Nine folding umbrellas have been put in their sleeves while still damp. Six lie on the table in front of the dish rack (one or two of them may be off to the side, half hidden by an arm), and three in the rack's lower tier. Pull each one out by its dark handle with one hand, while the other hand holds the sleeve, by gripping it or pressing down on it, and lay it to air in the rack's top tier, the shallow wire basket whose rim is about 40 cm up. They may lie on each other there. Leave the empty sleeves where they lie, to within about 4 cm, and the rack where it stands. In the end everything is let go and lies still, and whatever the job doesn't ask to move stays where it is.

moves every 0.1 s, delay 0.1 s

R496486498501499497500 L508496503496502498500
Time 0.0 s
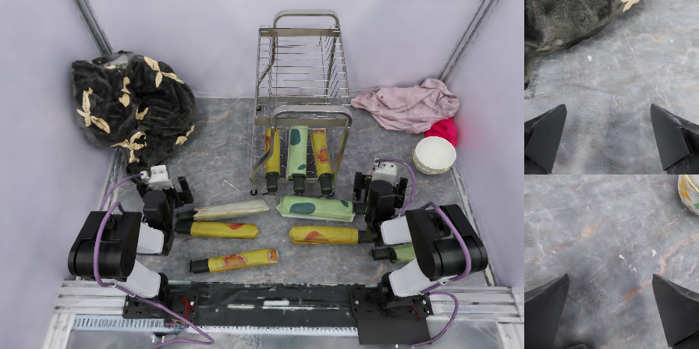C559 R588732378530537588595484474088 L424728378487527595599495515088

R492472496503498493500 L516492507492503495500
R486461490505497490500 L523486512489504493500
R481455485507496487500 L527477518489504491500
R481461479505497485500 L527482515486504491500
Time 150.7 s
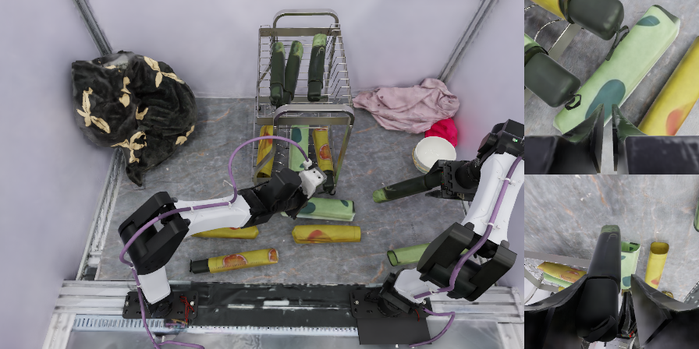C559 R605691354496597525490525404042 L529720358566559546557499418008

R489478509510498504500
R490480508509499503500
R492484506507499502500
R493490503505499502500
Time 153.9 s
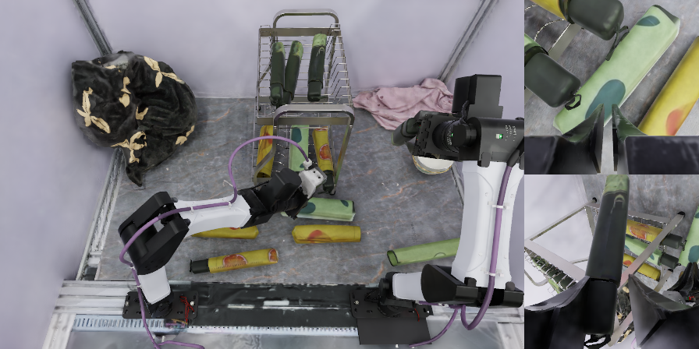C559 R581647367514577563485564425037 L529720358566559546557499418008

R495446533523521488490
R497445535526520487490
R498446538528517488490
R496443543531515488490
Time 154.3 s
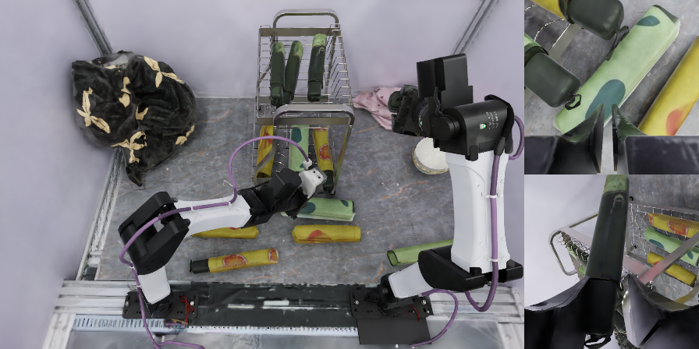C559 R572634374525564573485577438037 L529720358566559546557499418008

R492443546532512490490
R488445546532510492490
R485448544530508493490
R482457542528506493490
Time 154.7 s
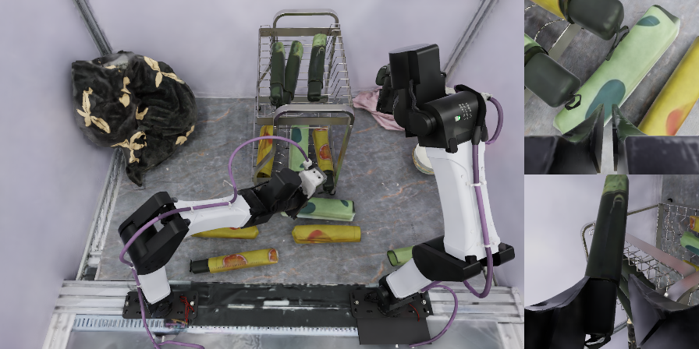C559 R565625385531546583489589455037 L529720358566559546557499418008

R477467542524504493490
R472477542522502493490
R481477531518503495490
R480480529518502497490
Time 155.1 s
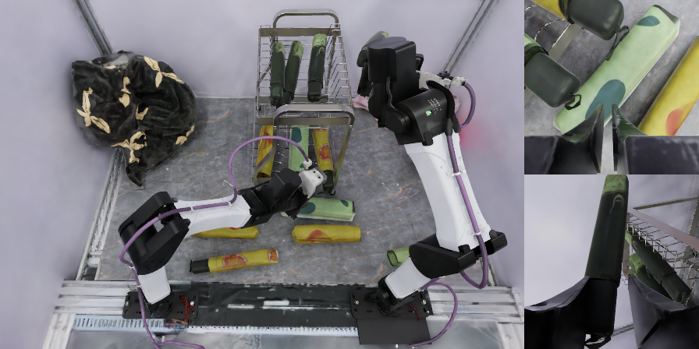C559 R555621395529531590495595469037 L529720358566559546557499418008

R478483528518502498490
R473488530518501498490
R478488524515501498490
R476489524515500499490
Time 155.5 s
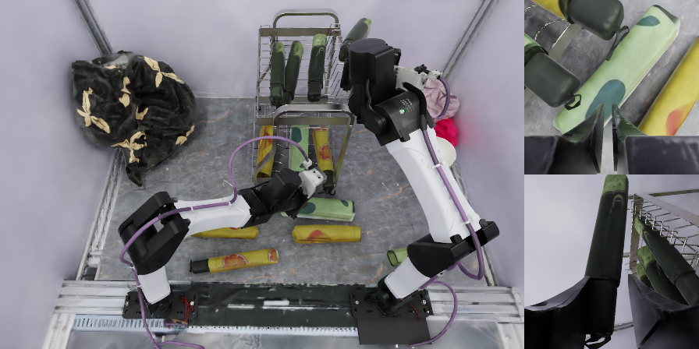C559 R547622402526523594499597477037 L529720358566559546557499418008

R475491524516500500490
R472495525516499500490
R476494521514499500490
R478495519513499501490
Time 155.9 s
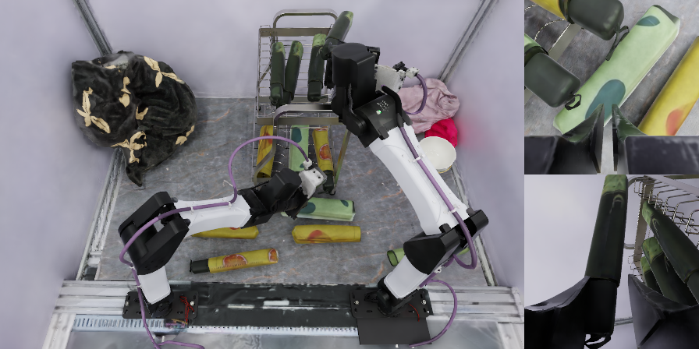C559 R539625408521516596501599483037 L529720358566559546557499418008

R482492515512500501490
R483491513512499502490
R483491512512499502490
R486493510510499502490
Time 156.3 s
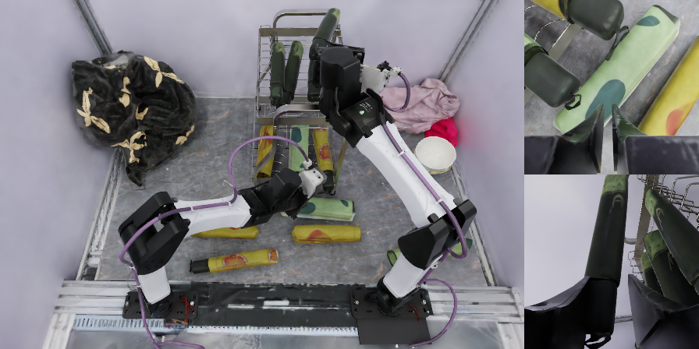C559 R533628412519512597502599487036 L529720358566559546557499418008

R488493508509500502490
R490492507509500502490
R490491505509500502490
R490493505508500501490
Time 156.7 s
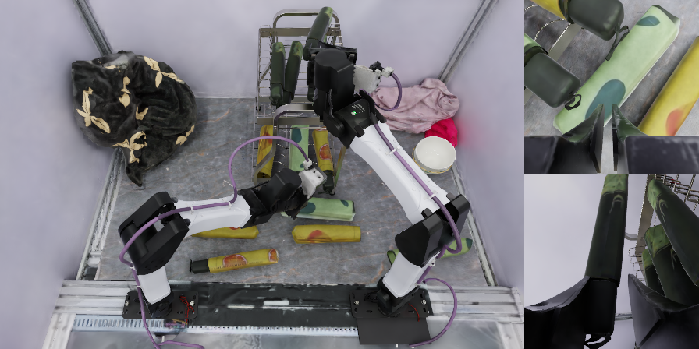C559 R530629415517510598502599490036 L529720358566559546557499418008

R490493506508500501490
R490494506508500501490
R493493505507501502490
R495492503507501502490
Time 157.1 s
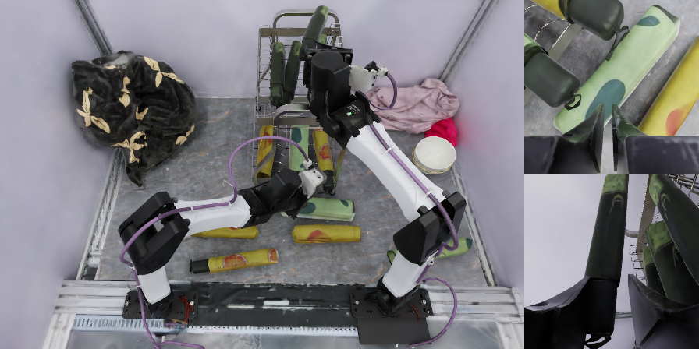C559 R528631416515509598503600491036 L529720358566559546557499418008

R497490501507501502490
R497488500507501502490
R498488500507501502490
R498488500507501502490
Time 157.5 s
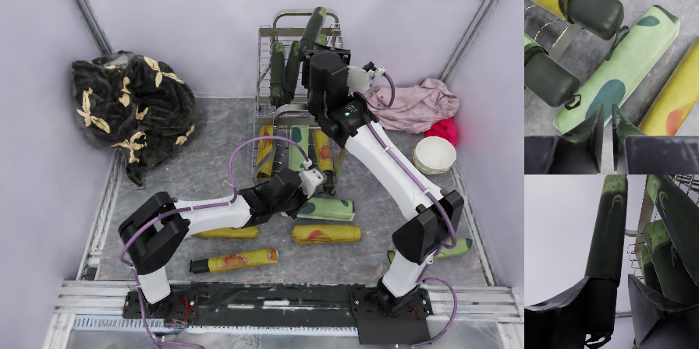C559 R527631416515509599503600491036 L529720358566559546557499418008

R499488500507502502490
R500488500506502502490
R502487500506502502490
R504489500504502502490
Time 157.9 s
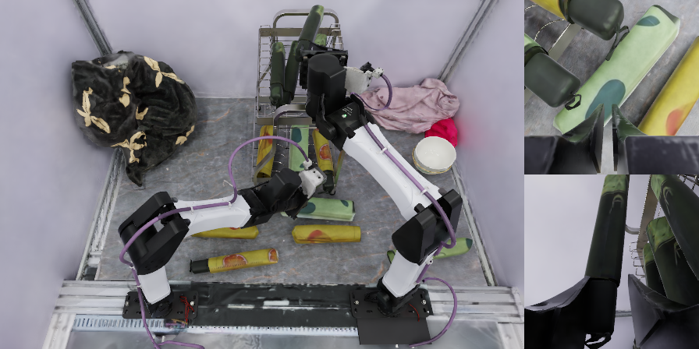C559 R526631416514506599503600494036 L529720358566559546557499418008

R504493500503502502490
R503497500
hold
hold
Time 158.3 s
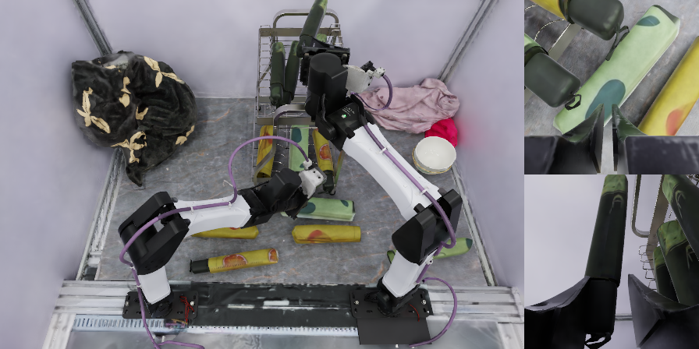C559 R527628417517502599501600498036 L529720358566559546557499418008

hold
R500502500
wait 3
R501510501497496498490
R502518502495494496490
R503527502490491490490
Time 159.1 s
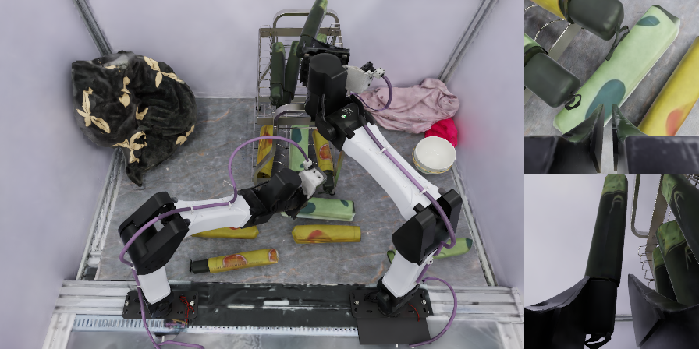C559 R526630417516503599502600497036 L529720358566559546557499418008

R505526500488489487490
R505513496492490489490
R503505493491492486490
R501500491490493483490
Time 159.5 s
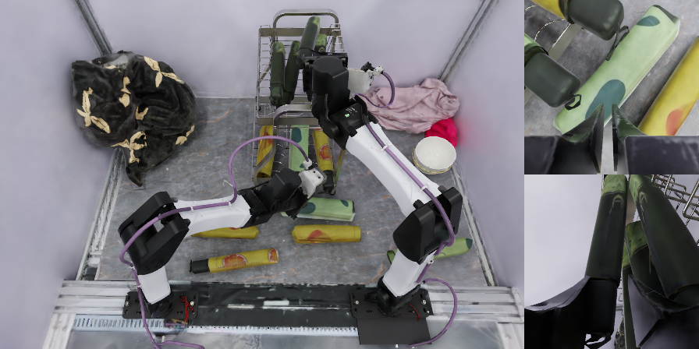C559 R527639419508512599512598487036 L529720358566559546557499418008

R502500490487494478490
R504500491486495474490
R504506495485495473490
R502513497484494472490
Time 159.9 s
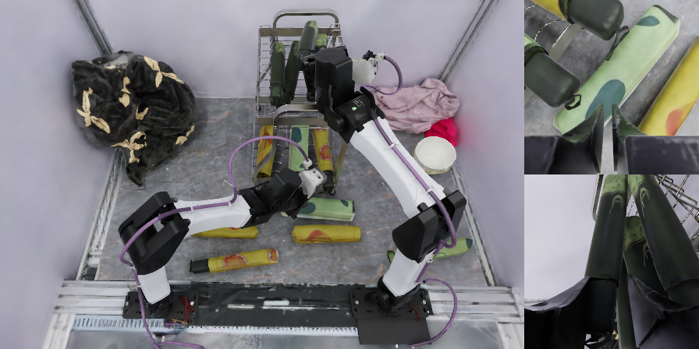C559 R527638417505520598529594480036 L529720358566559546557499418008

R499518496486494470490
R498520494488495468490
R497522491491496466490
R498522491493498466490
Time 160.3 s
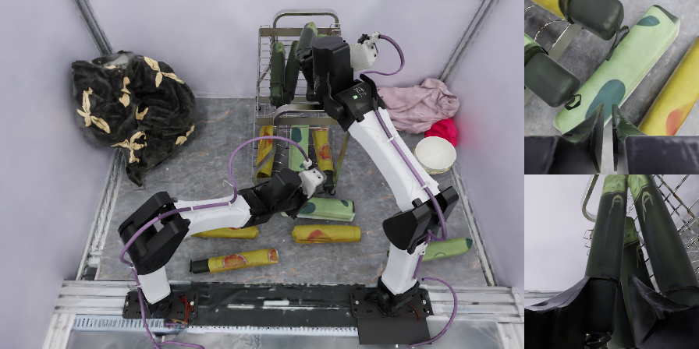C559 R526638417504525597550583476036 L529720358566559546557499418008

R500520492494500472490
R502518495493501473507
R501517496492501474500
R500515497492500476500
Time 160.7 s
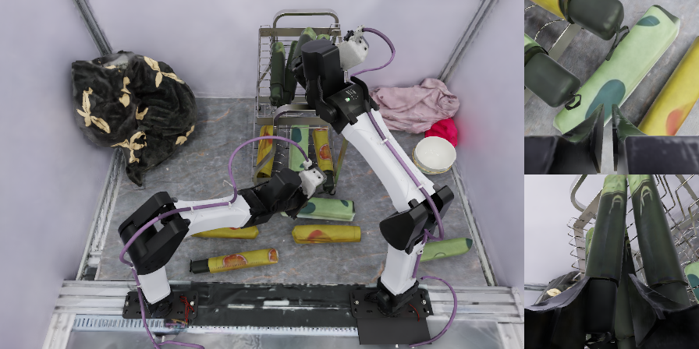C559 R524641414507526596568569476036 L529720358566559546557499418008

R499515495491500477508
R499516493489499478500
R500516493489499481500
R502517493490500485500
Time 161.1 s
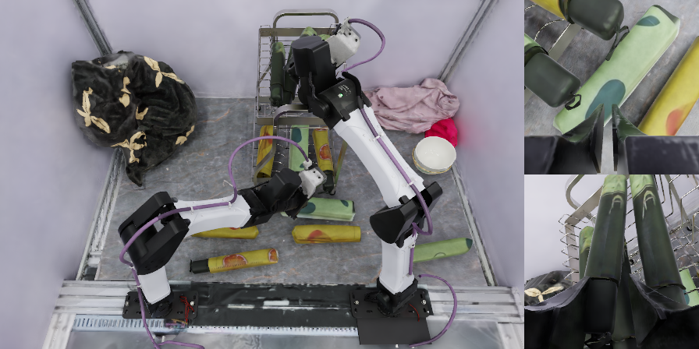C559 R522640415510527596578558475037 L529720358566559546557499418008

R503518492491500489500
R503518492492500490500
R503519493492500491500
R503518493492500491500
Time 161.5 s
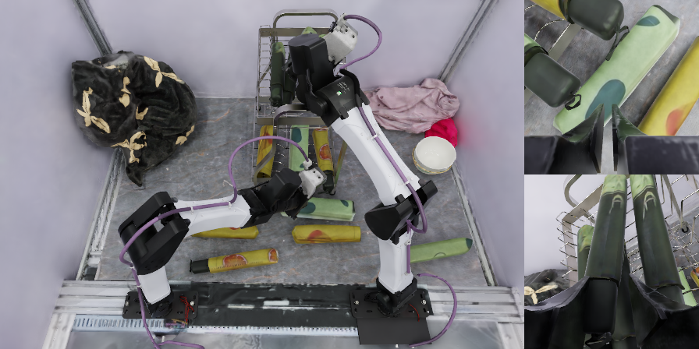C559 R522640415511528595580555475038 L529720358566559546557499418008

R503518493493500491500
R504517494493501492500
R504516496494501494500
R504514498495501496500
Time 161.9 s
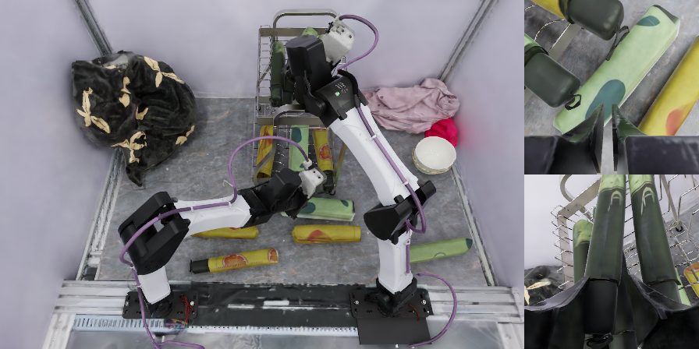C559 R522642413511530595583550474038 L529720358566559546557499418008

R505508500497501498500
R505503501
R505502501
R503502501
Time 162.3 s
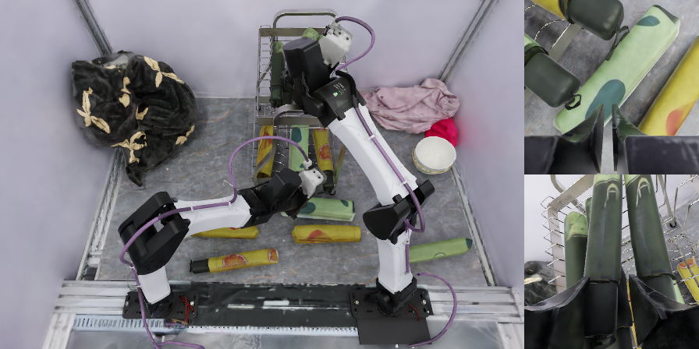C559 R522645413512533594584547473038 L529720358566559546557499418008

R502501500
hold
R501501500500501500517
R501501500500501500517
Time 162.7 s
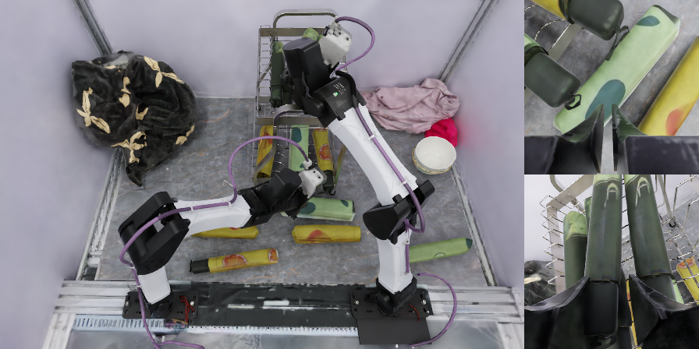C559 R522645412512533594584546473040 L529720358566559546557499418008

R500500501500500501513
R497498501
R497498501
R497499501
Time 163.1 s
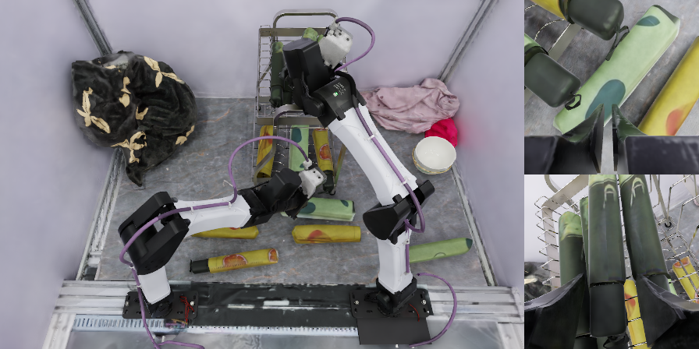C559 R523645412514534593585545471054 L529720358566559546557499418008

R497491501503499502500 L496495492504500502540
R498484500505499502500 L493490485508501505540
R498475493508499502500 L489487483515501510537
R497465487511499503500 L488483486520501513511
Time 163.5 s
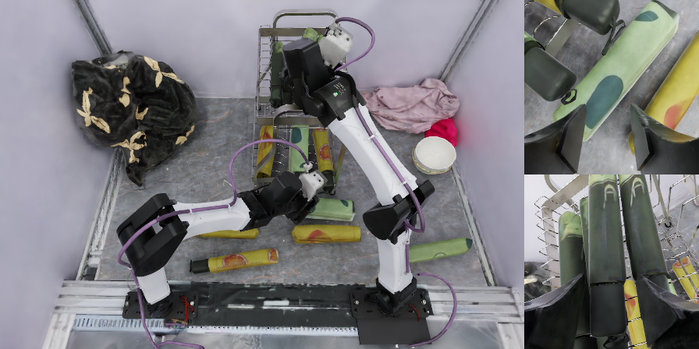C559 R523645412514534593585545471054 L529719355565559547557503418048

R498459478512500503500 L485486495523500516507
R500453470514500503500 L482493503524499519500
R499451462514499504500 L480498508525499521500
R500454459513499503500 L481498510526499521500
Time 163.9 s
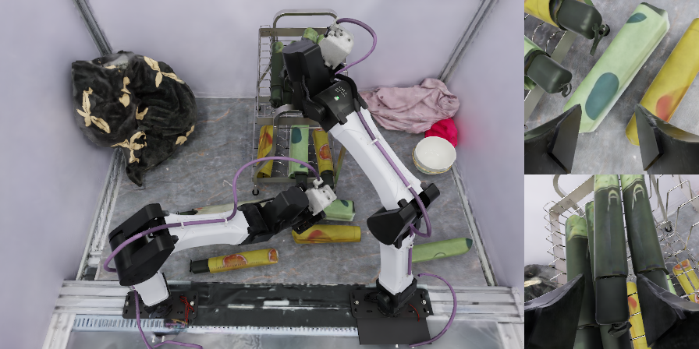C559 R522640408514528595585546474054 L528714351562555557552526419056

R512458464510498503500 L483496512525499520500
R522465469507496502500 L486493513524499517500
R524474476504495500500 L490493512520499514500
R528480478502491500500 L491496511519499513500
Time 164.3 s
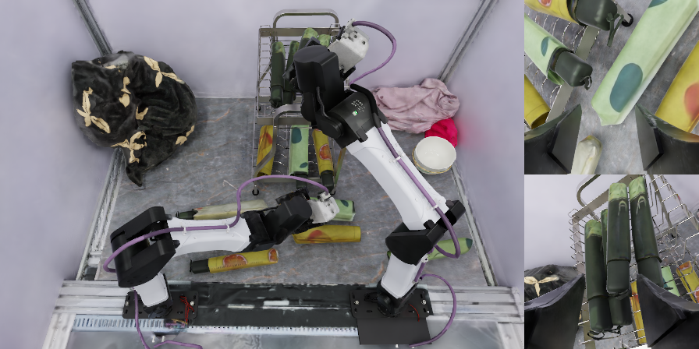C559 R525629397511521597584551480054 L525712353553551568544551427056

R532484480500488501500 L492497510518500513500
R535490481498486500500 L492499510518500513500
R535495480497484501500 L493501509518500514500
R532502479496481500500 L493503509518500514500
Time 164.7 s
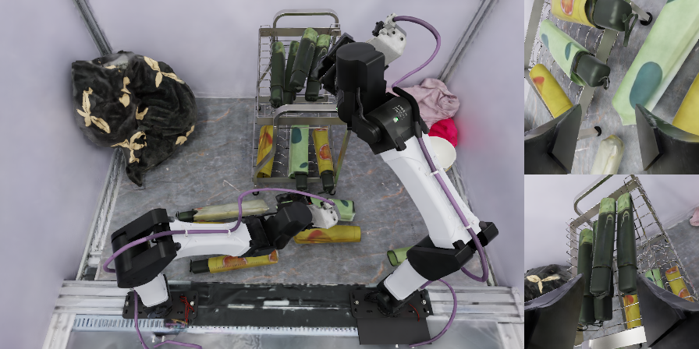C559 R539623393507519598583553484054 L523709355550544575538567436056

R529510479495479499500 L494505509517500515500
R526516481494478499500 L493506509517499515500
R522520483494476500500 L494504509517499514500
R520524483494475500500 L494504509518500514500
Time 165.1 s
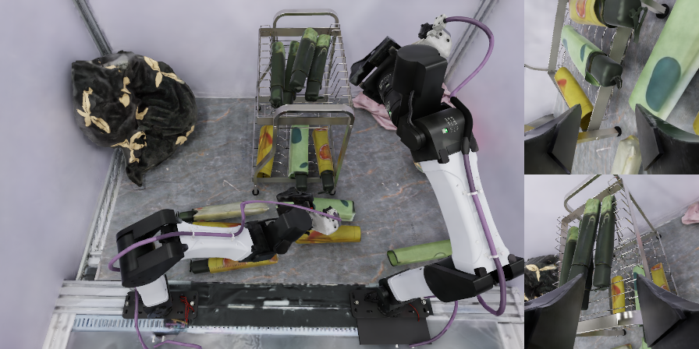C559 R555624388497523597583555489054 L522709356547537580529580447056

R506519487496478500500 L495504507513499511500
R502521488496478501500 L495505507513499511500
R501522488496476502500 L496505507514499511500
R511528488496476502500 L495507507516500512500
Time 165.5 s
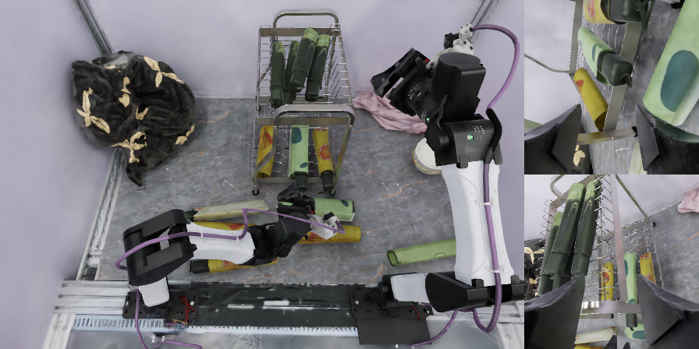C559 R564631385485530594583556496054 L521708358544530585520588458056

R509519490498481502500 L495509505512500511500
R501521491499478502500 L496509506512500510500
R495523492500476502500 L497508506514500510500
R502532494499475503500 L496511507516500511500
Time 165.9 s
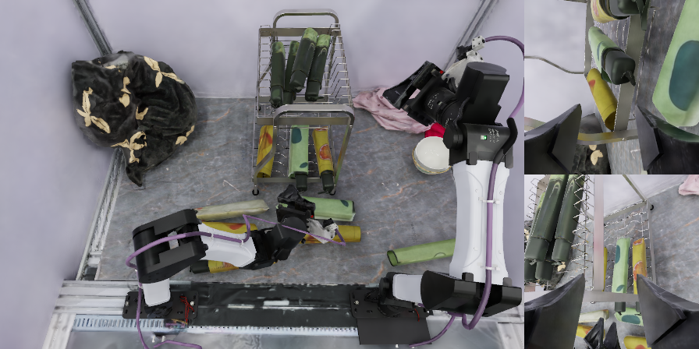C559 R572640384474536590581558500054 L521709359543523587511594469056

R502523496500481502500 L496513505512500510500
R495523501501480502500 L496510505511500508500
R491528505501478503500 L497505505510500506500
R492540507499477504500 L497507505510500506500
